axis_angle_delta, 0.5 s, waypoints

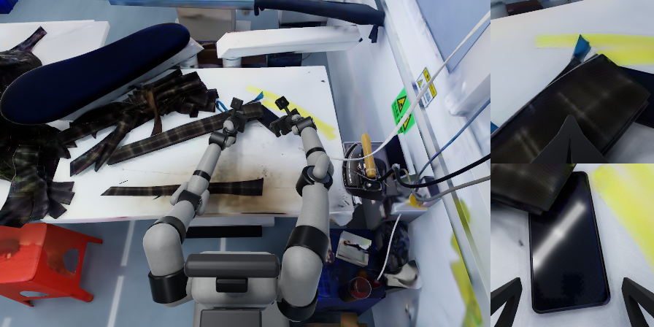R 677 -162 34, 54 41 -74, 61 -80 0, 89. L 720 0 40, 83 -38 -40, -42 -91 -1, 0. Camera -109 -29 1057, 49 1 -87, 1 -100 0

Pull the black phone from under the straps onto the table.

right position: 0.2 0.4 -2.4; rotation: 0.48 0.00 0.87 0.4; gripper: 9.0
left position: 0.0 0.0 0.0
